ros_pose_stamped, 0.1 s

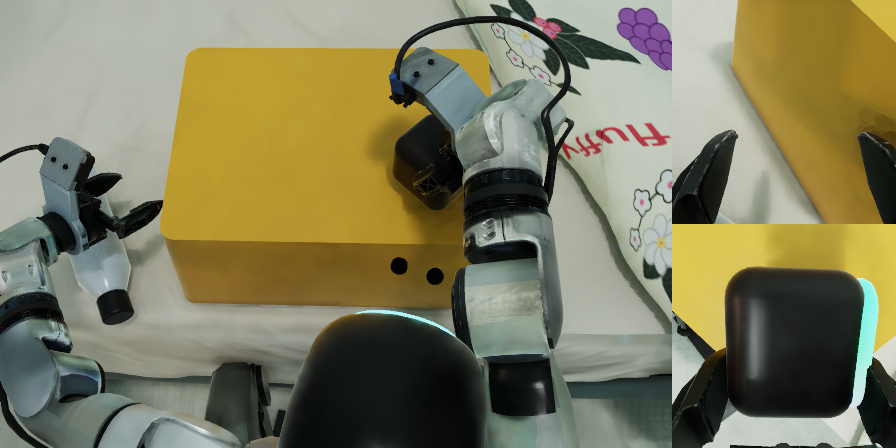R 364 -16 722, 18 32 -93, 84 -54 -2, 70. L 310 364 602, 80 -41 -43, -37 -91 18, 77. Camera -1 -3 1351, 39 13 -91, 23 -97 -3
right_pose: {position: {x: 0.3637, y: -0.0159, z: 0.7216}, orientation: {x: -0.862, y: -0.471, z: -0.158, w: 0.099}}
right_gripper: {position: 0.0704}
left_pose: {position: {x: 0.3097, y: 0.3644, z: 0.6020}, orientation: {x: 0.839, y: -0.116, z: 0.502, w: 0.177}}
left_gripper: {position: 0.0773}

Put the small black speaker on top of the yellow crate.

right_pose: {position: {x: 0.3636, y: -0.0162, z: 0.7137}, orientation: {x: -0.862, y: -0.470, z: -0.158, w: 0.099}}
right_gripper: {position: 0.0289}
left_pose: {position: {x: 0.3097, y: 0.3643, z: 0.6019}, orientation: {x: 0.839, y: -0.116, z: 0.502, w: 0.177}}
left_gripper: {position: 0.0777}
